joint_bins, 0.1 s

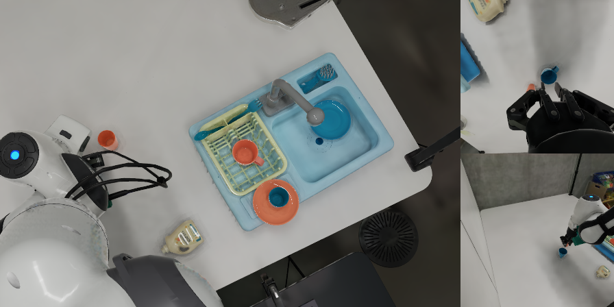R joints 19 39 -4 -116 -1 161 27, 607 146 118, 13 -2 -99, 16 99 0, 33. Camera 284 -49 1097, 22 -11 -97, -45 -89 0

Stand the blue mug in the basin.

129 129 128 129 128 128 129 92
